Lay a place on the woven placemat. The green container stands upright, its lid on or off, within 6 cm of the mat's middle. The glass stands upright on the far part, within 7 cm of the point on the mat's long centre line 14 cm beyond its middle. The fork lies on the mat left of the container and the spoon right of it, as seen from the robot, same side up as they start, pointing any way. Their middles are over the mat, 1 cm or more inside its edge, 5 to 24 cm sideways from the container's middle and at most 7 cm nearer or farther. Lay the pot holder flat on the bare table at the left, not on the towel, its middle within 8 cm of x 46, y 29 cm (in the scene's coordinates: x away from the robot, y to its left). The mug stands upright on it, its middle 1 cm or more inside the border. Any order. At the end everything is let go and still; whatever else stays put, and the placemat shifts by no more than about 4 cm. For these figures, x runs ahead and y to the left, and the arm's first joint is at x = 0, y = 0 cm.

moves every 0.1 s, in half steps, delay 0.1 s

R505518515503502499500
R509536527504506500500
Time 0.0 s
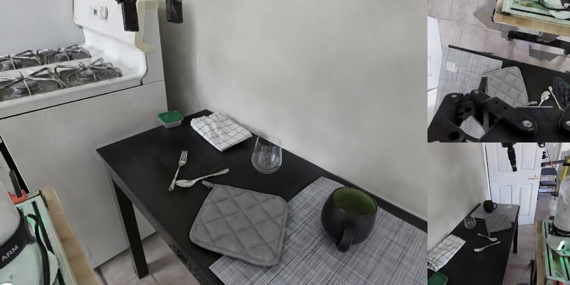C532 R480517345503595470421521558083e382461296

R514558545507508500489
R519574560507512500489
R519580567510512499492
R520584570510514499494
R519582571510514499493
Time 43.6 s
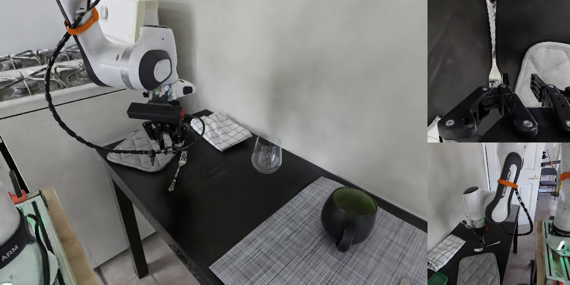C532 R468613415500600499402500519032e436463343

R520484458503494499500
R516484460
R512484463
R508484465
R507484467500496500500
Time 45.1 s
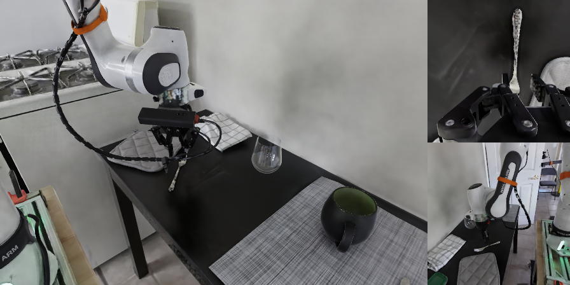C532 R474612408500600500401500516032e436462340

R495492492
R497498498
hold
R498504503
R501504503
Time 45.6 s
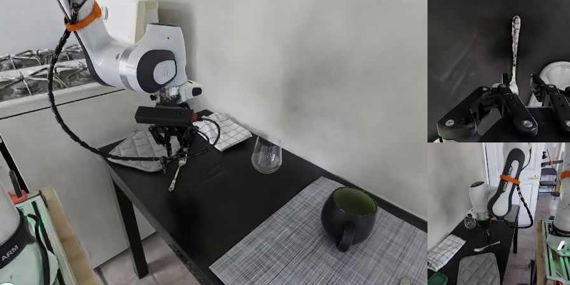C532 R474610406501600500401501515032e433460339

R501504503
R501504503
R501504503
R500504504
R500504504
R500504504
R501524503
R502542504
R504562505
R509576508
R507574512
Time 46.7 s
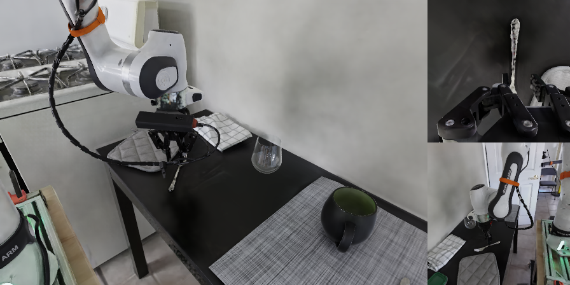C532 R473616405499600499401499515032e437463341

R506568513
R505552515
R506538516
R507522514
R507512514
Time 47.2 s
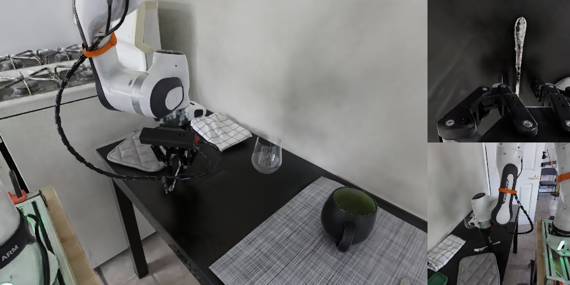C532 R473626405497600499401498515032e445467346

R507504512502498494500
R506502509502498494500
R506502509
R505504508
R505502508502500497467
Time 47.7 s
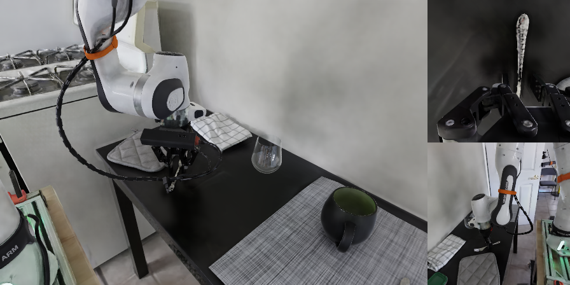C532 R473626406499600499401499514032e445468347

R501502506501500498467
R501502503501500498471
R497502501500500500480
R496502500500500500490
R497502498500500500494
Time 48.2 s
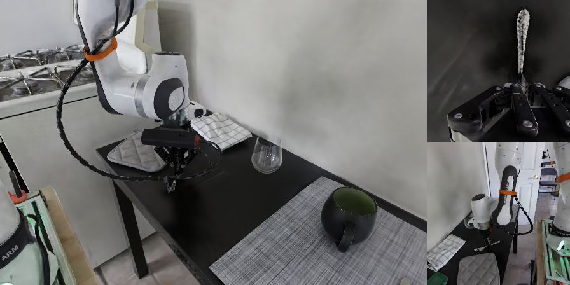C532 R474626407500600500401500514006e445468347

R497494498500500500494
R497486498501500503494
R497462498
R497440498
R499424494
R502414485
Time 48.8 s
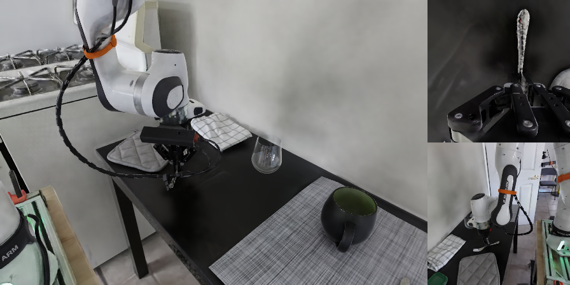C532 R474623409499600502401499515006e444467346

R501424477
R498436473
R493456470
R492470471
R492478471
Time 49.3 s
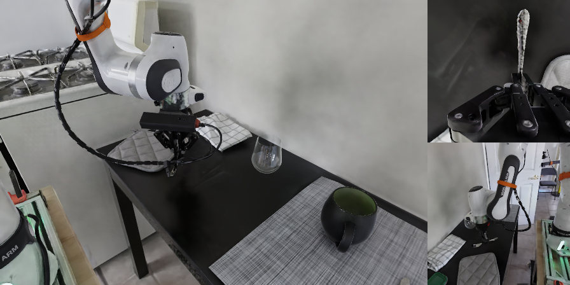C532 R475615410501600502401500515006e439463342

R493482474
R495482475
R493480477
R497480479
R498484485
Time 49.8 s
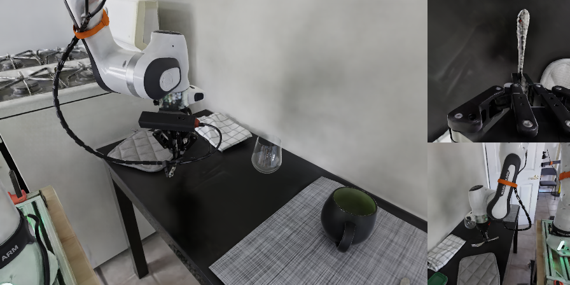C532 R474614408499600501401499515006e437462341

R498490492
R498496496
hold
R501504503
R502506504
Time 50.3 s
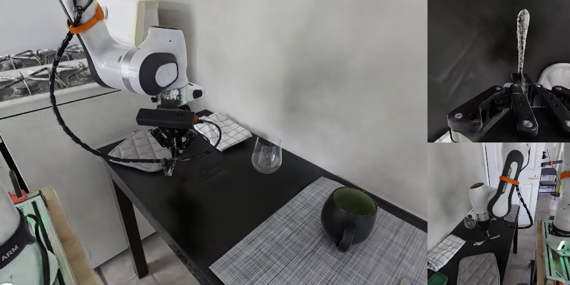C532 R473612406500600500401500514006e435461339

R502504504
R502504504
R501504506
R501504506
R501504506
R501504506
R520504491500506500494
R536504478500512500494
R558504461500518500494
R573504449500522500494
R576502449501522498494
R578502448501522498494
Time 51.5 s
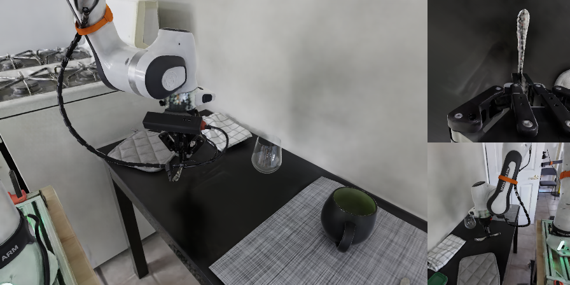C532 R483612399500600499403500524006e437461337

R577502450503522499494
R572502454502522501494
R573502452502522501494
R576502451500522500494
R573502452500522500494
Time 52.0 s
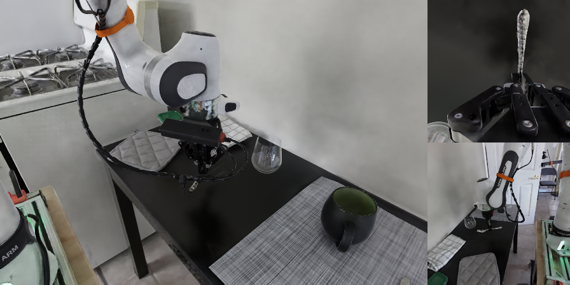C532 R497612388500600500408500538006e440462334

R576504449500522500494
R577504447499522502494
R573504449501520503494
R576504449501522503494
R577504447501522503494
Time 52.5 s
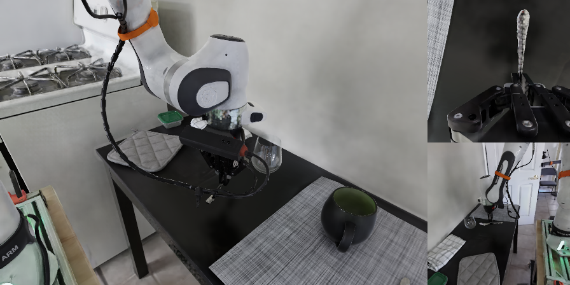C532 R510612377501600500414500551006e444463332

R574504450499522502494
R576504449499522502494
R577506450499522502494
R576506451499522502494
R577512450499522502494
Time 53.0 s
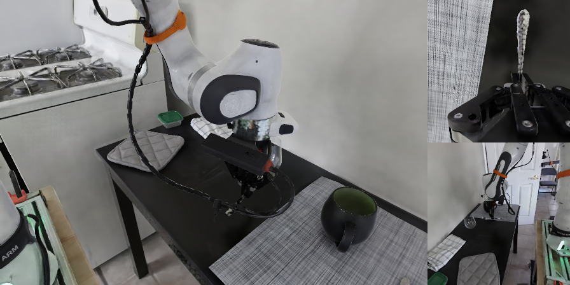C532 R524612367501600500422500563006e450465329

R578516448499524502494
R576518451501524503494
R567528458501522503494
R558532468499520502494
R545532479499516502494
